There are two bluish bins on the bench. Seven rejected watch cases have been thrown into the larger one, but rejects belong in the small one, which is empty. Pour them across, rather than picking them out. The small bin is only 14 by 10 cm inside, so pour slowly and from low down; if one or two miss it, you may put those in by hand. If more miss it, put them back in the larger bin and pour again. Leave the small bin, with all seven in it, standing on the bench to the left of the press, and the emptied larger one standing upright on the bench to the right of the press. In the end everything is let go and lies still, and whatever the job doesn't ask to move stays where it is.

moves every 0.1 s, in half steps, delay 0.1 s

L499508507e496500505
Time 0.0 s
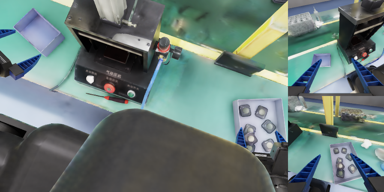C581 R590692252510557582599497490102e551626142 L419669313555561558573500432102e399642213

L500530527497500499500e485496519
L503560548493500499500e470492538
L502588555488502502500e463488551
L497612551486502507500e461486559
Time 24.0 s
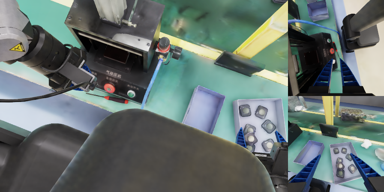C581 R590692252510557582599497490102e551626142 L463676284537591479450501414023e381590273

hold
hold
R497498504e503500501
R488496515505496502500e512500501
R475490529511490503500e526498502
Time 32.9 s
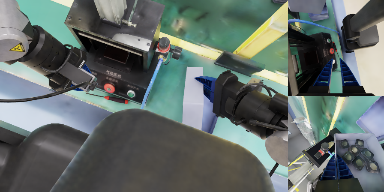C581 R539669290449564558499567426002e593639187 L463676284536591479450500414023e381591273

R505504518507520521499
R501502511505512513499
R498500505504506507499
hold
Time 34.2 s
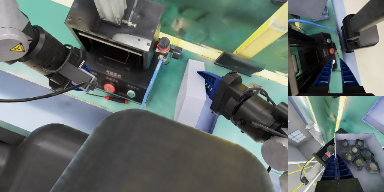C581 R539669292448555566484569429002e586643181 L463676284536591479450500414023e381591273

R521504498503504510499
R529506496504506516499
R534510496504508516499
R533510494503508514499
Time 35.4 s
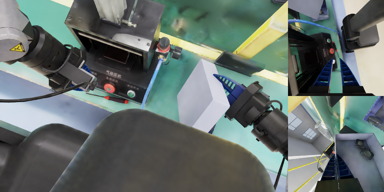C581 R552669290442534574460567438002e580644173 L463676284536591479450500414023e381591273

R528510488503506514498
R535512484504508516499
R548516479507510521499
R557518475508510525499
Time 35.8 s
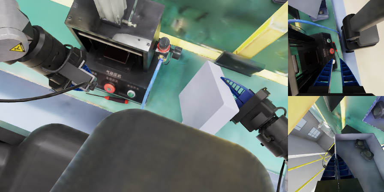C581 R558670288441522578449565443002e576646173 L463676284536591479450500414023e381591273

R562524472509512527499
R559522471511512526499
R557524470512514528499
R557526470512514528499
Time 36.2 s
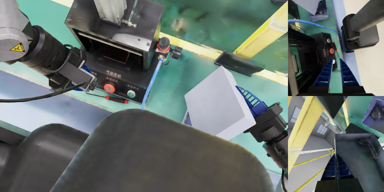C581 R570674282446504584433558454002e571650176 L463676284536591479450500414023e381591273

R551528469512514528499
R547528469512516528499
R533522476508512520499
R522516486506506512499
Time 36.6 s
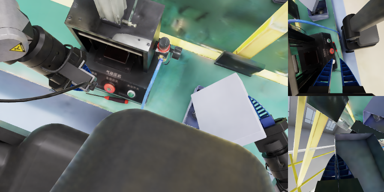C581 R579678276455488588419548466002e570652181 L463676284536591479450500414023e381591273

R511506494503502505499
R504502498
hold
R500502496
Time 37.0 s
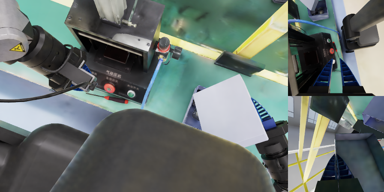C581 R581679275456485589418547467002e570653183 L463676284536591479450500414023e381591273

R500502496
R498502496
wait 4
R506494499501500493499
R514488497501498484499
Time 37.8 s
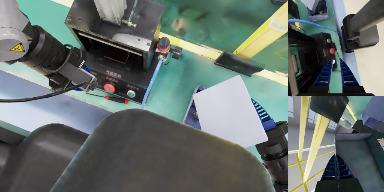C581 R581679275456486589419548467002e571652182 L463676284536591479450500414023e381591273

R531474495501496468499
R542464494501496454499
R542462494502494447499
R537466492501494445499
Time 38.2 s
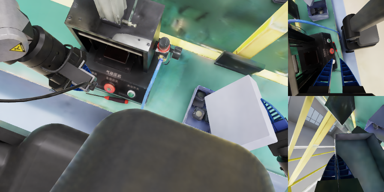C581 R587673274450499587437569465002e576648178 L463676284536591479450500414023e381591273

R529478496501494445499
R521490496502492447499
R512502498502492447499
R511510499501494445499
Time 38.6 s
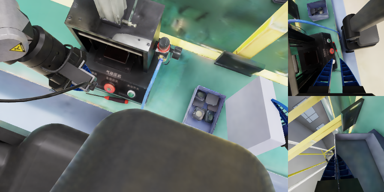C581 R592671273449518584471588463002e580644173 L463676284536591479450500414023e381591273

R506518499499494446499
R504520498500492448499
R504522498500490448499
R507524501499492446499
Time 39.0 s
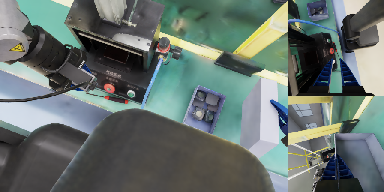C581 R593676273456538581509592462002e580641169 L463676284536591479450500414023e381591273

R507526501502492447499
R504526500502490447499
R504532498500490448499
R502534499500490448499
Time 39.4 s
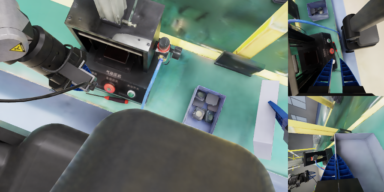C581 R595682273469553579548580465002e578640166 L463676284536591479450500414023e381591273

R502542499499490451499
R502544499499490451499
R503552496498490449499
R500556496496488450499
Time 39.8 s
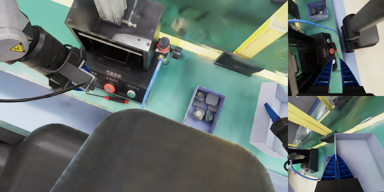C581 R597693272487563577577555468002e573641163 L463676284536591479450500414023e381591273

R500558496496488450499
R501558497497490452499
R499560494496490453499
R499562494495490451499
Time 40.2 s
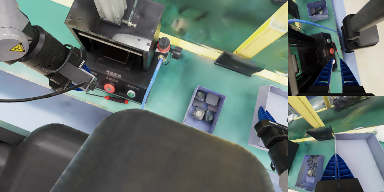C581 R599705270506567574594520474002e566644161 L463676284536591479450500414023e381591273

R498562496497492463499
R492562497499494476499
R498554496498496488499
R496544500
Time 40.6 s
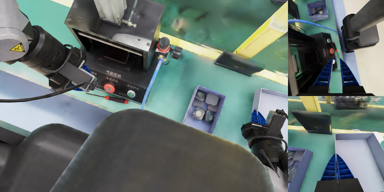C581 R599718269517566573598500478002e559647162 L463676284536591479450500414023e381591273

R502526504
R500516504
R502506504
hold
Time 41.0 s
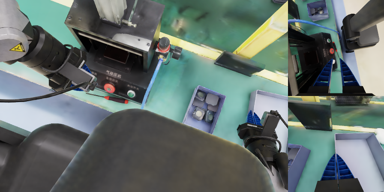C581 R599722270517566573598500478002e559647163 L463676284536591479450500414023e381592273

hold
hold
R501502502500500500523 L512508494496500497500
R499500503500500500523 L525518487495500496500
R499484498500500500515 L558528472493500490500
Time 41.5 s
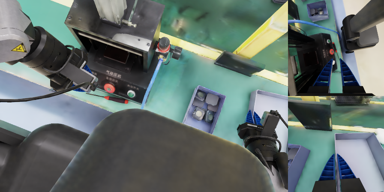C581 R599722270517566573598500478022e560647163 L465678283538590478450500413023e382598274

R502470495 L585534460491500487500
R506436486 L604530453491502487500
R507408478499498498500 L609526450492502489500
R505388475501498497540 L613520448494500488500
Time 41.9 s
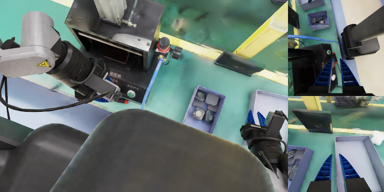C581 R599710268516567573598500479023e560644159 L484685275545585473451498413023e390619277

R501384472501498497540 L611516444494500489500
R498414479501498497540 L611516449497500490500
R499444485501500497540 L612518455500498491500
R499476489500500500531 L612522460499496494500
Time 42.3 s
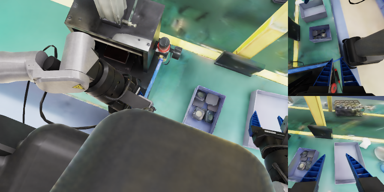C581 R598692264516566574598500479087e562637152 L508689265552581472453500412023e407638280

R502492495500500500515e510488493 L613524461499494494500
R503500496 L611532467500492496500
L608540469499492498500
L601550472498494501500
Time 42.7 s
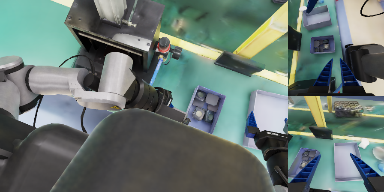C581 R598691263515566574598500480101e563635151 L531696259556579476459501409023e427650277

L593556474500494500500
L561546484
L534534487
L514518497
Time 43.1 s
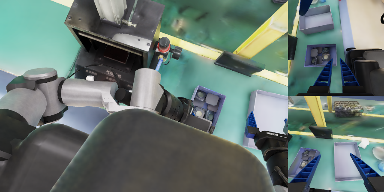C581 R599691263516566574598500479101e563635151 L544706255556579477462501408023e439655273

L505504497
hold
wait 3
L508510498
L516518496500500504500
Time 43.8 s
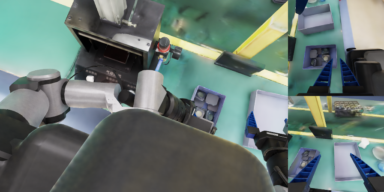C581 R599691263516566574598500479101e563635150 L546707255556579477462501408023e442655272

L517538493
L519554493
L510562493
L505556493e512500498
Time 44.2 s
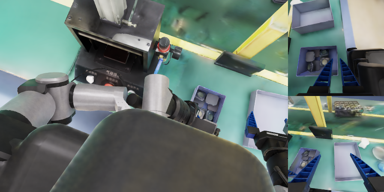C581 R599691263516566574598500479101e563635150 L550717254555580477461501408023e446656271

L503542496e509496504
L500528500
L499512498501502502476
L499502498501500502476
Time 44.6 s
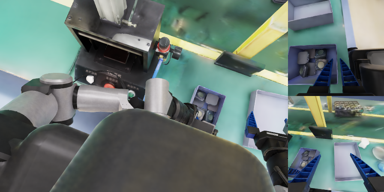C581 R599691263516566574598500479101e563635150 L550723253554581477461500408010e447656270

L499500498500500500489
hold
hold
hold
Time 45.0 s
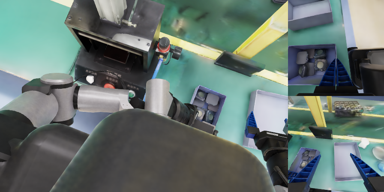C581 R599691263516566574598500479101e563635150 L550723253555581477461500408002e447656271

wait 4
L500482500
L500464500
L506454503
L505454506
L504470507
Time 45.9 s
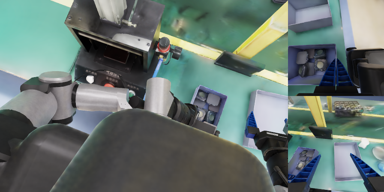C581 R599691263516566574598500479101e563635150 L549716252554581477461499408002e447656272

L505488504e503492514
L503496505
L504496503
L504496503
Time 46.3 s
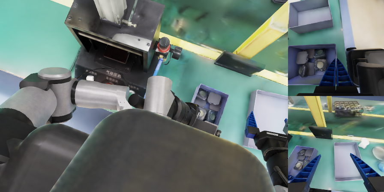C581 R599691263516566574598500479101e563635150 L549715253554581477461500408002e447655274

L504498503
L504498503
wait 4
L490488498498502501498
L481476499497506499498
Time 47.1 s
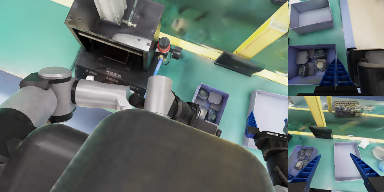C581 R599691263516566574598500479101e563635150 L549713253554581476461500408002e445654275

L462452500495512496498
L445432502494516497498
L434424503493518495498
L431420502493518495498
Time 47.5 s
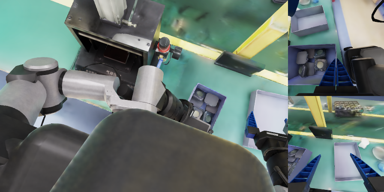C581 R599691263516566574598500479101e563635150 L539701252554577466450497413002e437649281

L426424500493518495498
L428422501495518491498
L424428501495518491498
L421430500495518491498
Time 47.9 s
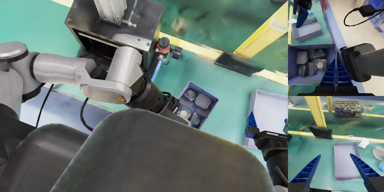C581 R599691263516566574598500479101e563635150 L524685251552573455438496422002e422641286

L419434504496514493498
L418436507496514493498
L413442514496512493498
L412448521497510495498
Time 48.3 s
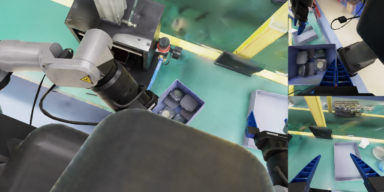C581 R599691263516566574598500479101e563635150 L506671252550568446429498430002e406629286

L407462528
L403476530
L399496532497496506498e423432448
L400508534496494509498e436434447
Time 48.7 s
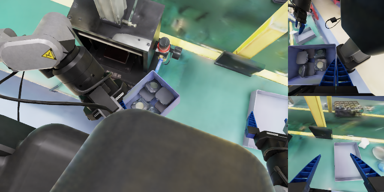C581 R599691263516566574598500479101e563635150 L487665257550567444427498432002e390615280

L400526534496492509498
L404540532494490510498
L407548530494488510498
L407550530496488509498
